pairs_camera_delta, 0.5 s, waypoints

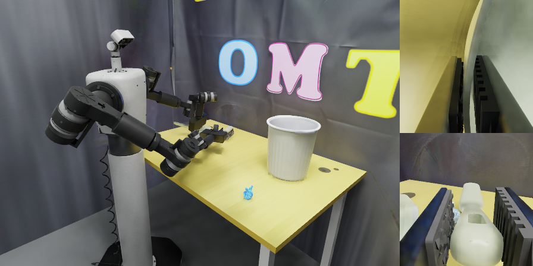R 122 -20 1550, 40 -33 85, 91 14 -38, 22. L -24 10 1666, -12 79 60, 61 -43 67, 6. Camera 627, 0 -94 -34

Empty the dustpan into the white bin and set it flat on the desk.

R: position x=-3 y=+2 z=+1 rotation rx=-0.1 ry=+0.2 rz=+0.1 grip=-22 | L: position x=+0 y=+0 z=+0 rotation rx=-0.1 ry=+0.0 rz=-0.1 grip=-6
